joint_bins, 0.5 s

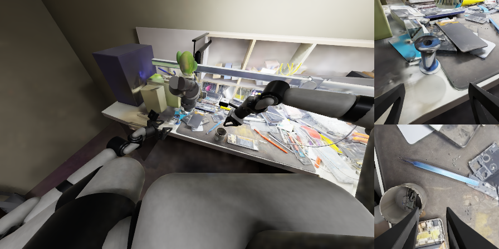R joints -50 70 -53 -126 44 52 -28, 458 -158 90, 21 36 -91, 87 -49 1, 31. L joints 34 67 21 -141 48 13 -22, 465 168 56, 68 -66 -32, -70 -71 0, 73. Torso joints 698. Base. Camera 63 58 489, 69 -1 -72, 0 -100 2

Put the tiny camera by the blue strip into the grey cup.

133 113 135 168 85 95 77 48 128 128 128 128 128 128 128 211 128 128 128 128
